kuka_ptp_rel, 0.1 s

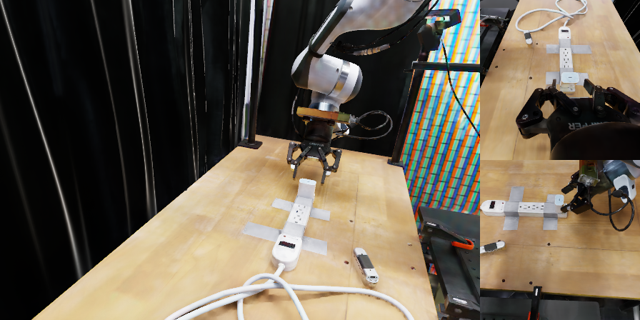R joints -7 41 -30 -109 56 101 20, 483 -158 67, 0 72 -70, 100 -1 0, 70. Camera 430 578 426, 29 -87 -40, -94 -33 4

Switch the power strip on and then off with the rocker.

PTP_REL {A1 1.07, A2 -0.91, A3 0.35, A4 0.03, A5 -2.08, A6 0.36, A7 -0.60}
GRIP(70.3)
